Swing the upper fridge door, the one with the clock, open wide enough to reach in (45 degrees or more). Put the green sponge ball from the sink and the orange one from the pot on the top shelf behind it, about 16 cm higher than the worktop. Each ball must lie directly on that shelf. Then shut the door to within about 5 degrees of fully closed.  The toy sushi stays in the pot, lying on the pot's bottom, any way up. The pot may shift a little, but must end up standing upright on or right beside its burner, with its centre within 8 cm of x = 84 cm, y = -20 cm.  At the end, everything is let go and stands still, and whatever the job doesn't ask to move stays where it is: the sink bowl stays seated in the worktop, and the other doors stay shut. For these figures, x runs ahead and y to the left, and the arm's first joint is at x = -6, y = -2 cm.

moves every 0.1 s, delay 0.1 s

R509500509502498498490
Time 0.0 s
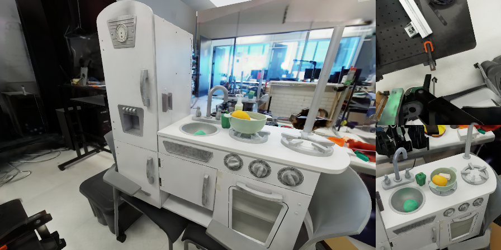C519 R400507311489599498435495576089e376415198

R518500518504496496490
R536499535508493492491
R551499549511490489500
R563498560513488487492
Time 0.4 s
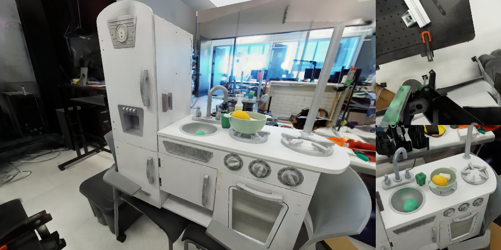C519 R404507316494600504433493574079e377415200

R569498566513486487492
R571498570513485486485
R571498572513485486492
R571498573513485486485
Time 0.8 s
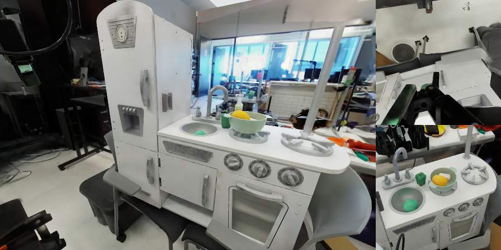C519 R423506334507598519423493564067e382412210

R571498573514485486492
R568498570513485486485
R565499567512486487492
R553499555510489489493
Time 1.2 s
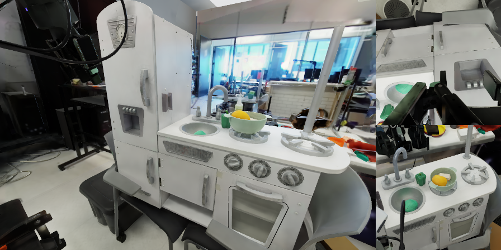C519 R442506353517592536414496552050e392410224

R542498545508491492500
R527497530505494494500
R516496518502496496500
R510494510501497497500
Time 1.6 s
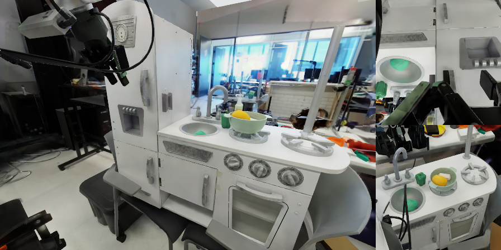C519 R453507365520588544411498545046e400411233

R507494507501497497500
R507494505501498498500
R507495504
R506496503
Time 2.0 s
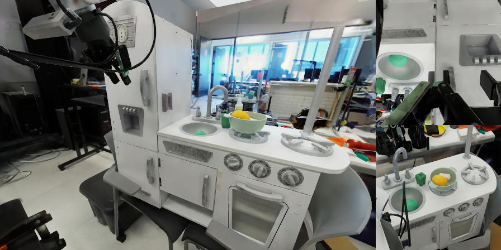C519 R453506366521587545410499544046e400411234

R505498502
R503500502
R502501501
hold
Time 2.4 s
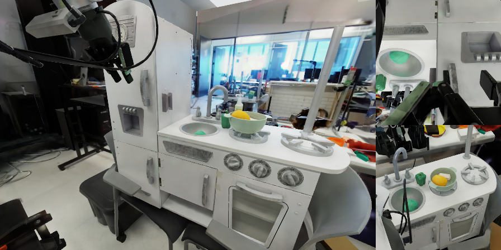C519 R455505367521587545410500543046e401411235

hold
hold
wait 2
R504503508500500500492
R509506515500500500492
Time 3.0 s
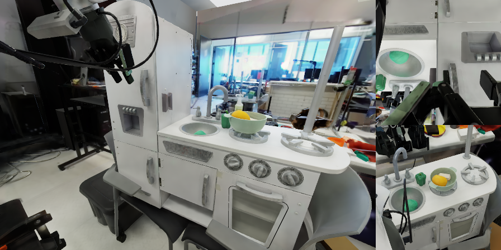C519 R455506367521587545410500543046e402412236

R516511527500501500494
R522515537
R522516539
R520515539
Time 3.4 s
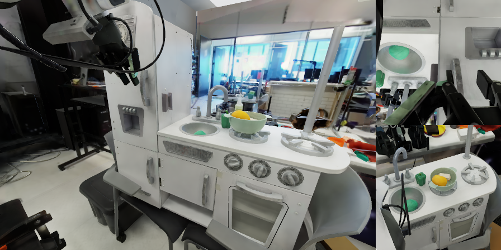C519 R459508372522587545409502542038e406413240

R515512534
R511508529
R505504520
R501501513
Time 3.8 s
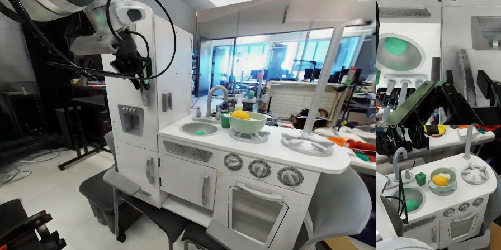C519 R464512381522587545409501542038e412417248

R498499507500502501462
R497499503500502501462
R496499502500502501464
R495499501499502501474
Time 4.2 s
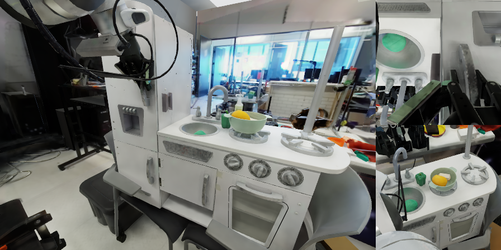C519 R465512383522586546409501542022e414418250

R498500500499502501483
R500500499499502501487
R500500499499502501487
R500500499499502501487
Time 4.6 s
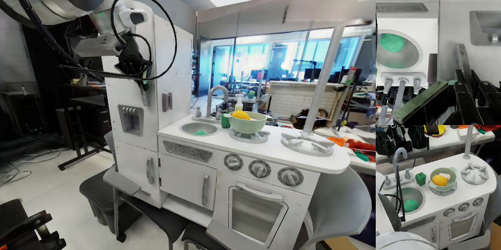C519 R464512384522586546409500542013e414418251

hold
hold
hold
hold
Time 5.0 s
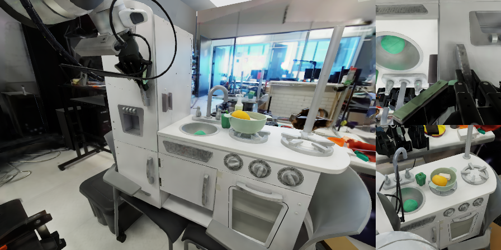C519 R464512384522587545410500544013e413418251

R497500495500503500490
R494500491500505500490
R485500480500512500490
R477500470500518500490
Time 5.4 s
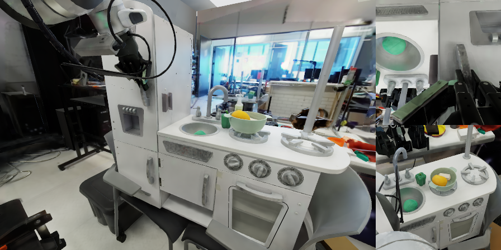C519 R464512383523587544411500546013e413418250

R462500458500525500490
R450500449500530501490
R438500447501533501490
R430499449501535501490
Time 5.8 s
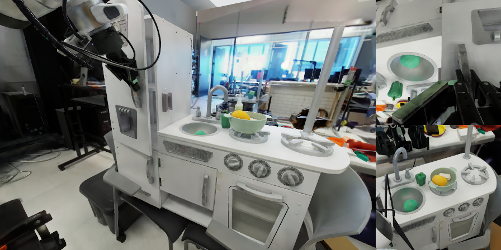C519 R457512375535587535426502568014e407415246

R425499456502535501490
R422499464502534500490
R420499474502533500490
R420499481502533500490
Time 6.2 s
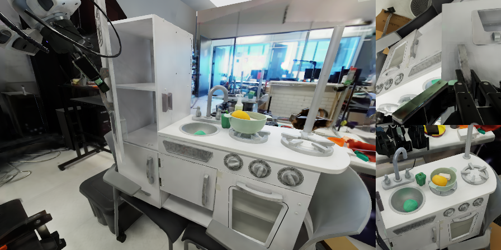C519 R439512362546587519459502591013e399412240

R421499491502533500490
R424500498501533500490
R427500507500534502490
R428500513499535503490
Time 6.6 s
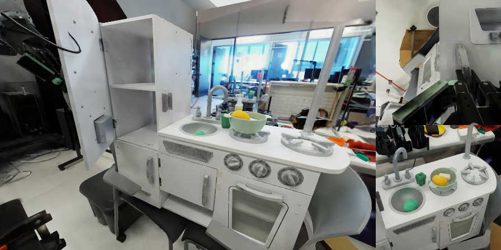C519 R416512358552585504493499600013e395414244

R431500519498534504490
R434500524498534504490
R443500526498529504490
R450501526498525504490
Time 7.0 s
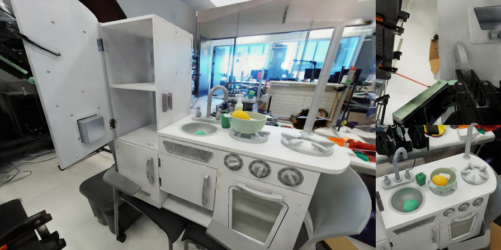C519 R398511362551585487528498596013e394420259

R462501523499519505490
R471501519499514505490
R481501514499508505490
R488501510499504505490
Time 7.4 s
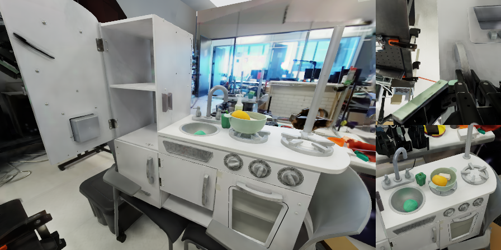C519 R388511367548585477546497589013e391428271

R492501507499501505490
R494501506499500505490
R495501505499499505490
R496501505499499505490
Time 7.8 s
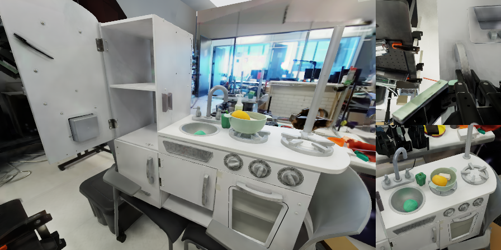C519 R387511368547585476549497587013e391431274

R496501504499498505490
R496501504499498505490
R496501504499498505535
R496501504499498505535
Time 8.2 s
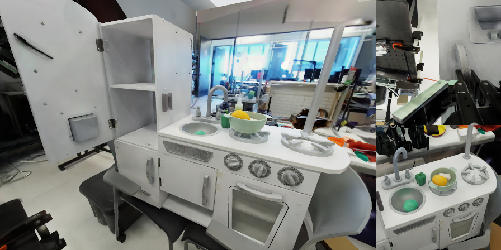C519 R387511368547585476550498587013e391431274

R496501504499498505535
R493504501499498505526
R492506499499498504517
R493506499499498502508
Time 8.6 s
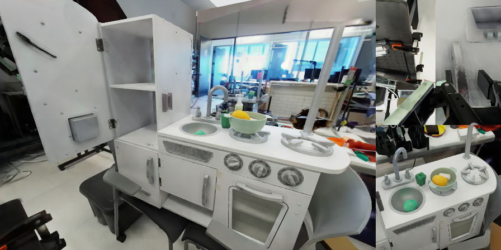C519 R387510369545586476549499587044e391431274

R495505500
R496503500
R497501499
hold
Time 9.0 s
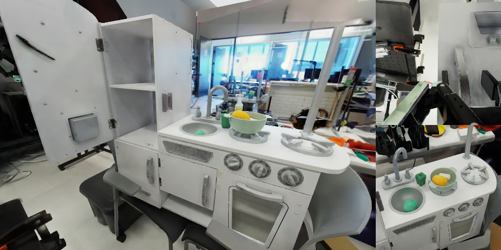C519 R386512369544586475548501588049e391431275

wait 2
R502499499
R491495505500499500500
R480491511500498500500
R467487512500493500500
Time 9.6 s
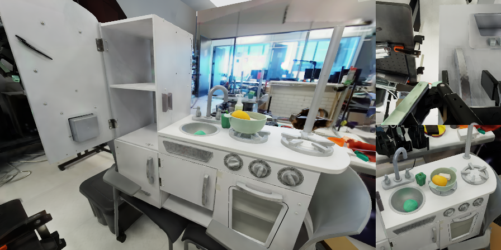C519 R384512369544587476548500588049e390432275

R459485511500490500500
R461485490499482499500
R467486471498476499500
R473485450499468498500
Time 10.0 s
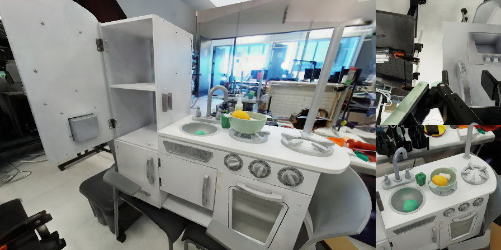C519 R371509371543589482537501593049e387431273

R478483435501462498500
R492483425502461498507
R505484420502462498507
R534489425502469499506
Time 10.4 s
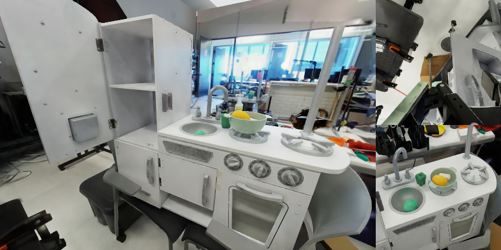C519 R359505357544590498501502600053e386420257

R558493433502475499500
R583497446502482499500
R598500455501487499500
R604501462501491500500
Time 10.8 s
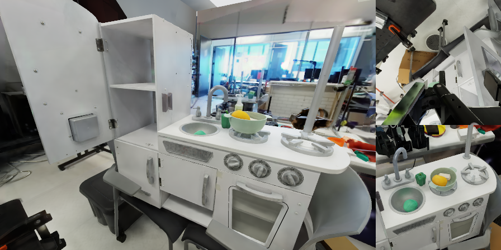C519 R372503342543590510475501597056e387411228

R603502465501492501500
R599502467501492501508
R595502468501492501508
R593504475500491501506
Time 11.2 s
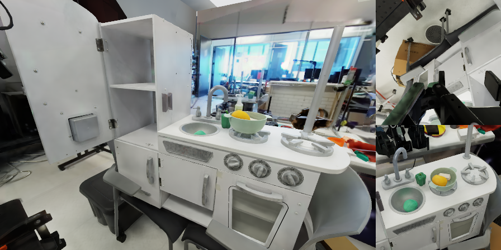C519 R403504334541590513468501595061e388411211

R593505481500489500500
R593509494499487499500
R594513503499486499500
R591519517498484498500
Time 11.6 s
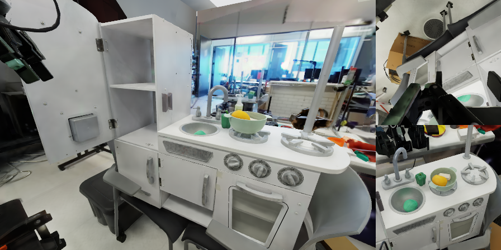C519 R431505330537591518460499591063e390411206

R589524528497483498500
R585529541496482498509
R584532551495482498509
R583533558495482498507
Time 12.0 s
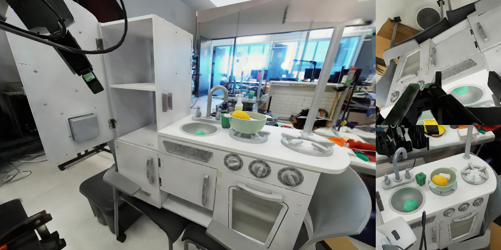C519 R456510336534591524445498584069e396410216

R582535562495482499500
R583535564495481499500
R584535565495481499500
R584535565495481499500
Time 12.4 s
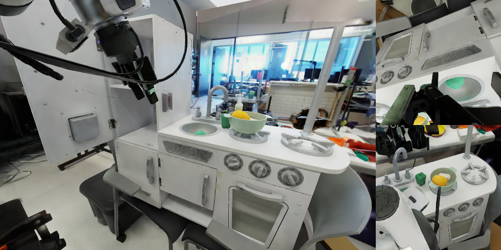C519 R479518350529592527432501573072e408413238

R583536565496481499500
R573541567497483499500
R562547567497486500500
R545552566497491501500
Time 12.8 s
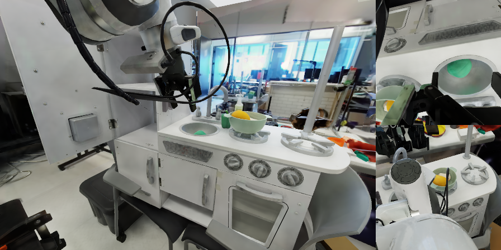C519 R502527366526592529421503561072e421424258

R531556564497494502500
R520549555498496502500
R514541546498497502500
R510525530498498501500
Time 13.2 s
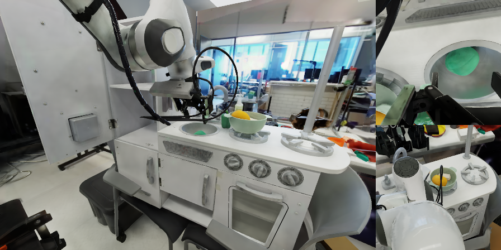C519 R511542381525592530417504556072e431439272

R507513518
R503504510
R500501506498499502500
R499501504497499502500
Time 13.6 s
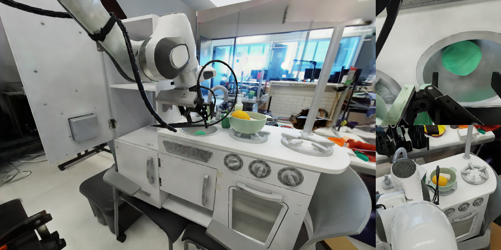C519 R513546387525592531417504556072e433446276

R498503502497499502500
R498503503
R499504503
R499503502
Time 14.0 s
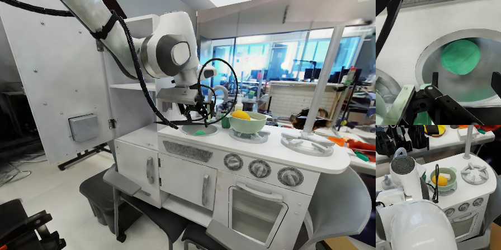C519 R513546387524593529417504555072e434447277

R500502501
hold
hold
hold
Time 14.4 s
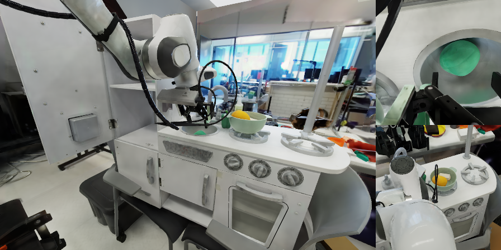C519 R513547388523593529417504555072e434448277

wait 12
R501508501501502500500
R502517503501503501500
R504525505501503501500
R507531507501503500500
R510531511501503499500
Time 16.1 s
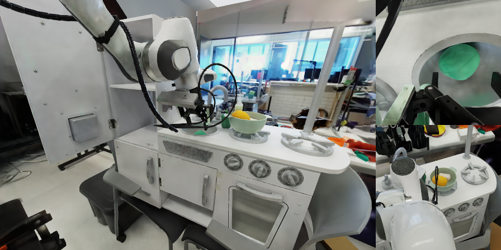C519 R512550387522594528417503556072e434449278

R512529514502503499500
R514527516503503498500
R515525516503503498500
R514518514503503498500
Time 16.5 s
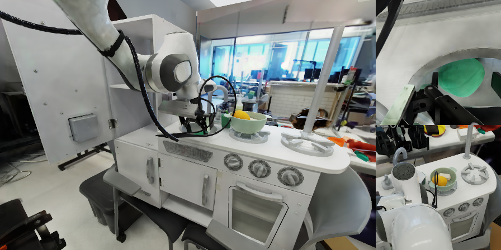C519 R513558388521594526417503556072e436454280

R513512513504503498500
R511506511504503498500
R510504509503502498500
R509504508503502498500
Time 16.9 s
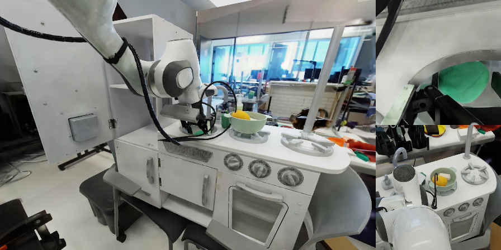C519 R514561389521594527417503556072e437457281

R508505508503502498500
R507505507503502498500
R505505504
R503504502501501499460
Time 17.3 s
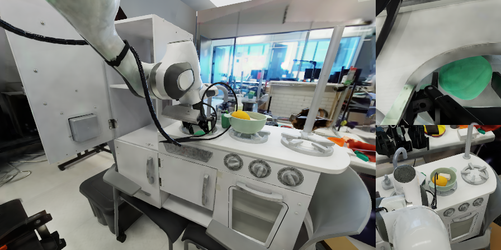C519 R515561391523593529418502557072e437458282

R501501500500501500460
R499502498499500500460
R497505498499500500460
R495506497498500501460
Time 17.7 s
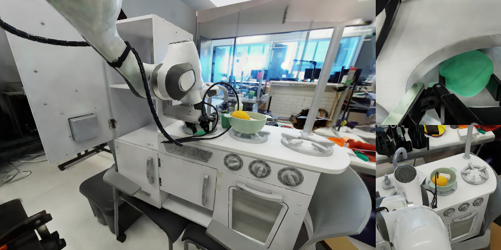C519 R517560392524592530418502558057e438459282

R495506497498500501460
R496506497498500500460
R496506497
R496506497
R496506497
R496506497
R496506497
R496506497
R496506497
R496506497
R496506497
R496506497
R496506497
R496506497
R494493496499500500490
R493481494
R489456490501500498490
R485431485502499497490
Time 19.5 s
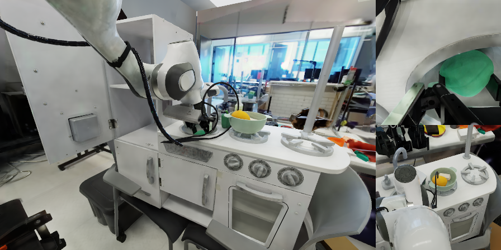C519 R517559392524592530419502558057e437458281

R471416471503498498490
R458412457503496498490
R442420441503494500490
R430431430502492500490
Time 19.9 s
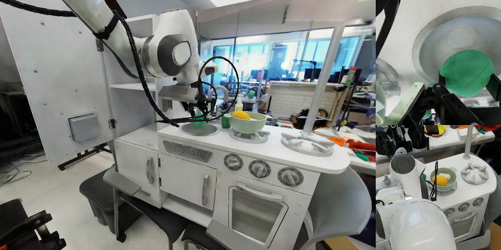C519 R514540391526590535418501558057e433445275

R422439425502490501490
R418442423503489501490
R413444434504489501490
R409445444505488500490
